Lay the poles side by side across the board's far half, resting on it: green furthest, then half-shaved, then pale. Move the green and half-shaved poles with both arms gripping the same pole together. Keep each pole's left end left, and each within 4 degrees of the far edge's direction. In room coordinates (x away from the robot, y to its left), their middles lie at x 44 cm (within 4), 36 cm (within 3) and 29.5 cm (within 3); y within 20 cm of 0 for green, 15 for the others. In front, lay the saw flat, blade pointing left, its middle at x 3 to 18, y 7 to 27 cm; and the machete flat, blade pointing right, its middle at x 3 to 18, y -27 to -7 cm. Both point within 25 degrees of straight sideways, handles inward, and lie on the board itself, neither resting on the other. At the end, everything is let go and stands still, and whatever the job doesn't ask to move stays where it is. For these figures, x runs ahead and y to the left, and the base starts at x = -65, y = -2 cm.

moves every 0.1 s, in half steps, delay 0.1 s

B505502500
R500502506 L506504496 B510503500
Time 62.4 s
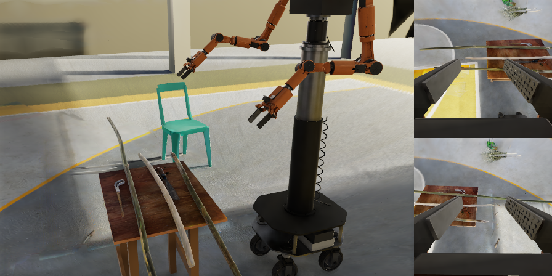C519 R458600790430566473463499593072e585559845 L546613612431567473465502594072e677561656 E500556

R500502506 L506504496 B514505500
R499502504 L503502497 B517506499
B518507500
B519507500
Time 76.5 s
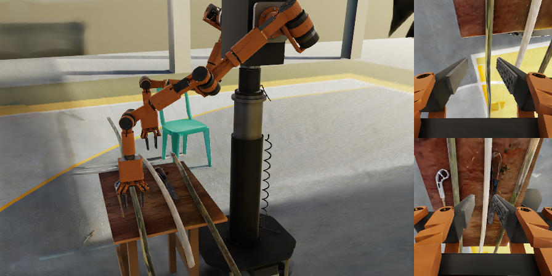C519 R430675701504600501592496539034e497601730 L433679561502600501596498527051e498557572 E500556

R536550490 L482544513499500497500
R543556489499500502500e534568517 L482550513
R545558489e534570524 L485548518499500502500
R526534493 L488530508501500496500
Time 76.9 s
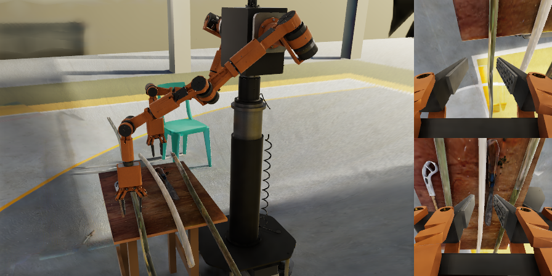C519 R437684698503600500592498539034e503613731 L430686564501600500596500527051e496566574 E500556

R525534497 L488532508
R536548490499500502500 L485544511
R524532492e511562517 L489530506
R519530494e500564522 L492528505501500498500
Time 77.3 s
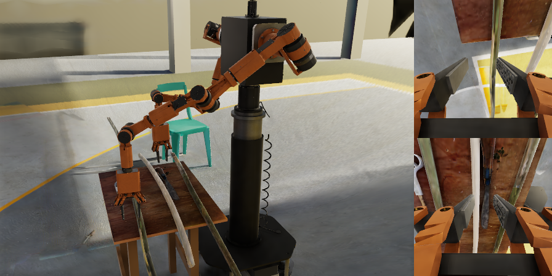C519 R444691697502600500592498539034e508624733 L428693566501600500596499527051e495574575 E500556

R520540497 L491534507
R521538495499500502500 L493532506
R512524496 L497520503
R505522498e497518520 L497518501
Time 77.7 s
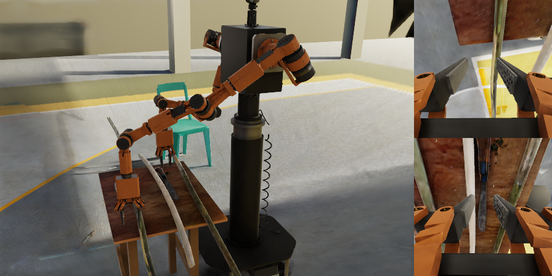C519 R447698697501600500592499539034e509635736 L427699567501600500596499527051e495582576 E500556

R503522499e490524522 L498516499
R501524503e497516518 L500518500
R499516502 L500514500
R502512501 L500510500
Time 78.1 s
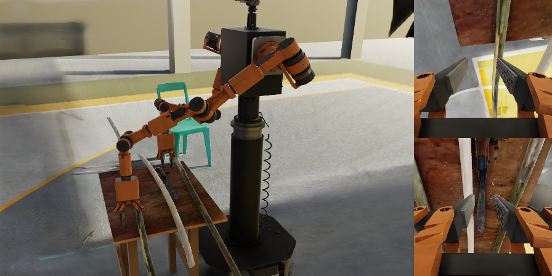C519 R448702696501600500592499539034e509638738 L426702567501600500596500527051e494584576 E500556

R504516500e499510513 L500512500
R501512498e498504516 L500510500
R500510500 L500508500
R500510500 L500508500
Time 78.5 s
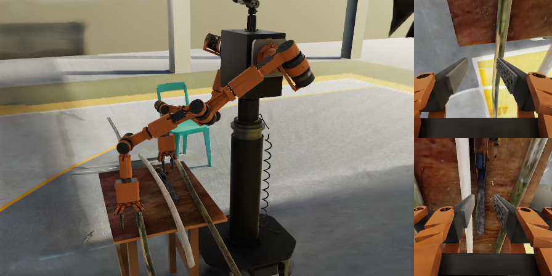C519 R449704696501600500592499539034e508641740 L426703567500600500596500527051e494586576 E500556

R500508500 L500508500498500499500
R500506500e502494511 L498506499
Re502488511
Re503488510
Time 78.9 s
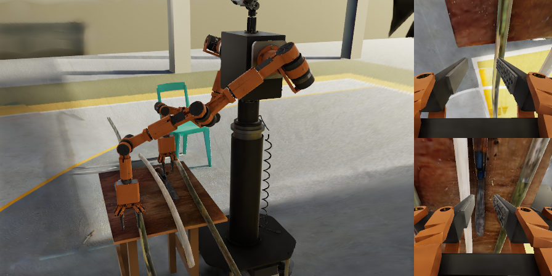C519 R449706696501600500592499539034e508642740 L426705568501600499596499527051e494588576 E500556

Re505488508
Re506488507
Re506488507
R497512501499500502500
R495524502
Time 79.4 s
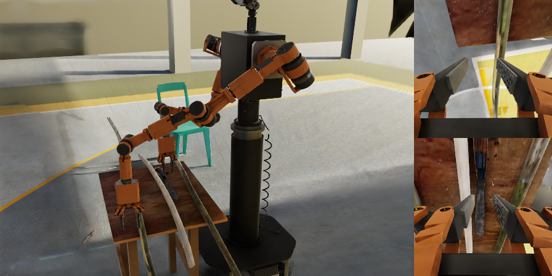C519 R449706696501600500592499539034e508642740 L426705568501600499596499527051e494588576 E500556

R492538503499504502500
R492550503499506502500
R497548503
R500544500
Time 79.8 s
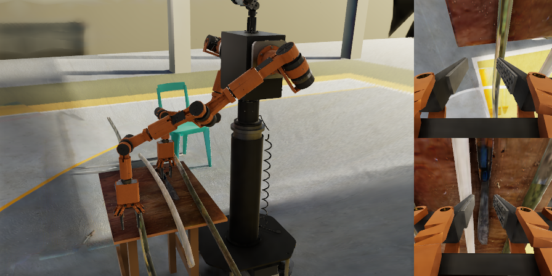C519 R447715696499600499593501537034e509643742 L426705567501600499596500527051e494588576 E500556

R500532500
R500518500e493502512
R500512500e492502514
R499508502
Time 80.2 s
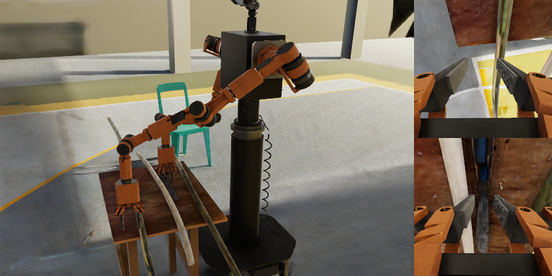C519 R447721697499600499593501536034e509643744 L426705567501600499596500527051e494588576 E500556

R500502500500500500465
R500500500500500500465
R498500499500500500478
R500500500500500500480
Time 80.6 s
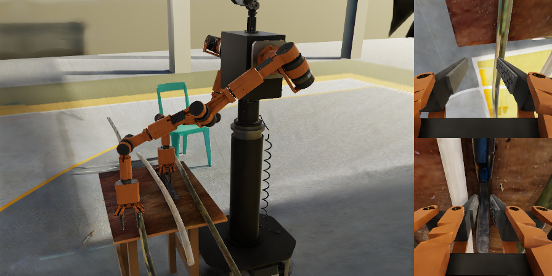C519 R447722697499600499593501536021e509644744 L426705567501600499596500527051e494588576 E500556

R500498500500500500480
R500498500500500500480
R499492502
R503482503
R504470506
R505462508
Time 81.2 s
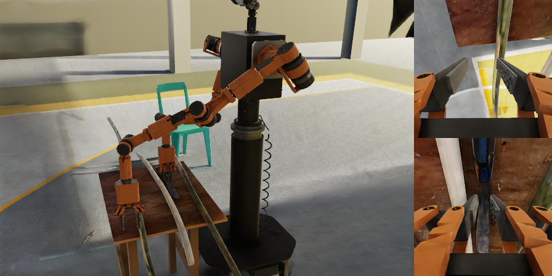C519 R448720697500600500593500536021e509644745 L426705567501600499596500527051e494588576 E500556

R508448512
R511434515
R507462509
R502492501
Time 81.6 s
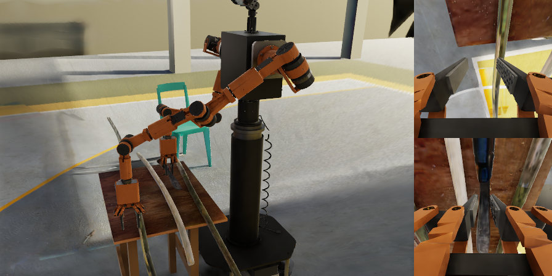C519 R450709700500600499593501536021e510644745 L426705567501600499596500527051e494588576 E500556

hold
hold
hold
R496496505500484500490
R492494510500468500490
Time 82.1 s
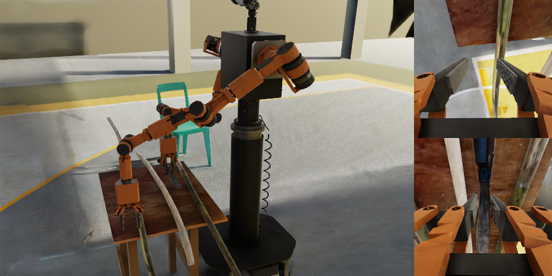C519 R450709700500600500592500539021e509644746 L426705567501600499596500527051e494588576 E500556

R489496513500464500490
R487496512500466500490
R484494509500466500490
R482496508500464500490
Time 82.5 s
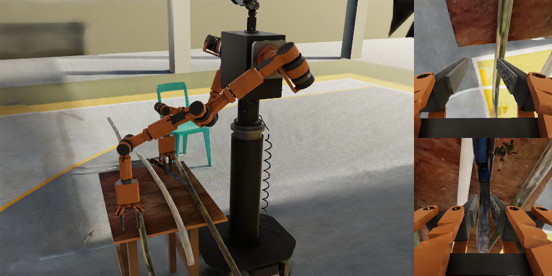C519 R448708703500600499578500562021e504644751 L426705567501600499596500527051e494588576 E500556

R482498508500466500490
R481496506500466500490
R479496505500466500490
R479498505500466500490
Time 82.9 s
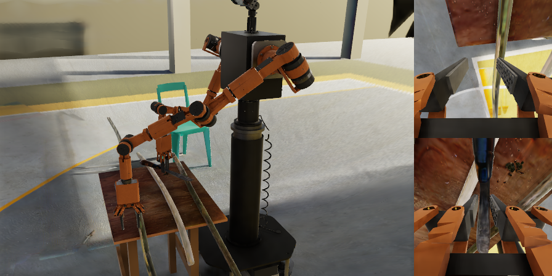C519 R444707704501600499558500581021e498644755 L426705567501600499596500527051e494588576 E500556

R477498504500466500490
R477498504500466500490
R477498504499464502490
R477498504499464502490
